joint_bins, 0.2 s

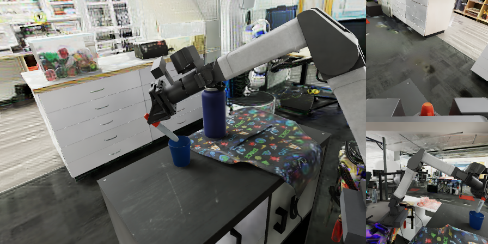R joints -5 119 94 -1 -28 -20, 587 12 175, 83 39 -40, 47 -88 11, 17. Camera 185 484 458, 47 -76 -44, -87 -48 -10

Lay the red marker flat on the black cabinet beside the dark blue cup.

139 144 168 79 144 125 0
